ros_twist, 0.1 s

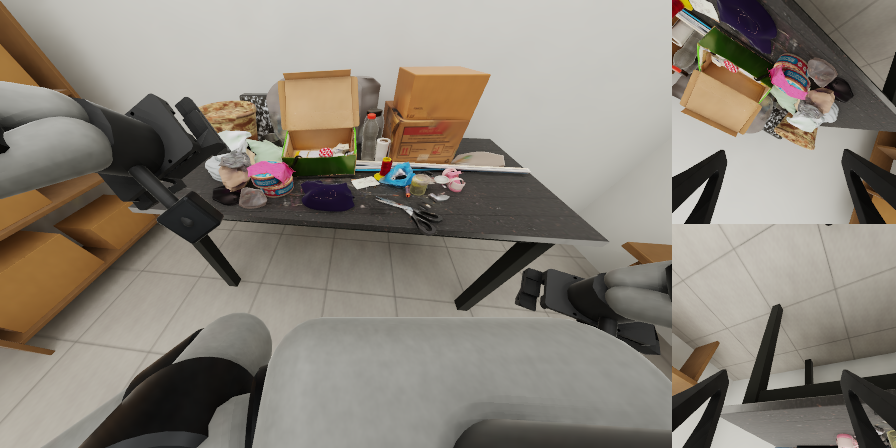R 187 -326 106, 18 -24 -95, 53 84 -11, 89. L 325 267 325, 79 0 -61, -35 82 -45, 89. Base. Camera 63 60 463, 70 1 -71, 0 -100 -1

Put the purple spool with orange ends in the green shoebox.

right_twist: {linear: {x: 0.000, y: 0.000, z: 0.000}, angular: {x: 0.00, y: 0.00, z: 0.00}}
right_gripper: {position: 0.089}
left_twist: {linear: {x: 0.000, y: 0.000, z: 0.000}, angular: {x: 0.00, y: 0.00, z: 0.00}}
left_gripper: {position: 0.089}
cmd_vel: {linear: {x: 0.052, y: -0.007}, angular: {z: 0.05}}
